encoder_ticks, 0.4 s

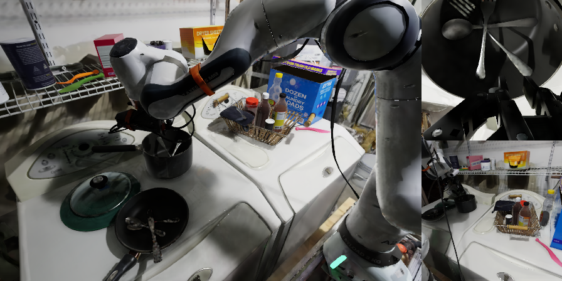R joints 18 22 16 -97 -35 120 100, 624 284 145, 28 -29 -91, 75 67 2, 26. Camera 13 526 557, 64 -50 -58, -60 -80 3
2254,2301,2228,944,1645,3409,3183,26

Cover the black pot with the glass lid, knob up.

2276,2331,2268,1002,1676,3389,3085,26
